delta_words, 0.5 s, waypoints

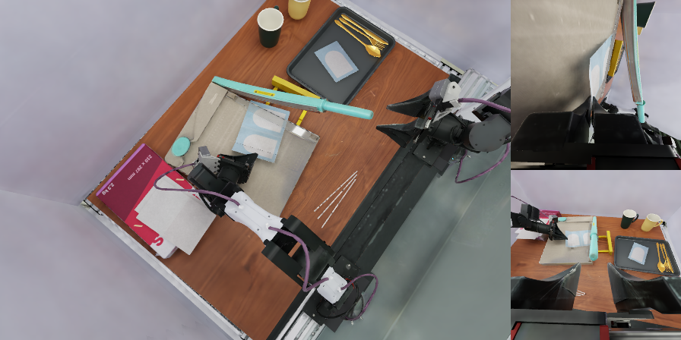R 317 667 285, -86 21 47, 48 1 88, 56. L -12 883 247, 29 49 82, 15 -87 47, 1. Camera 954, 0 97 22, 100 0 0

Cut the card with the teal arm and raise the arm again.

R right 0 tipaway 0 close 1 L right 39 down 10 away 35 tipnear 1 cw 6 close 1
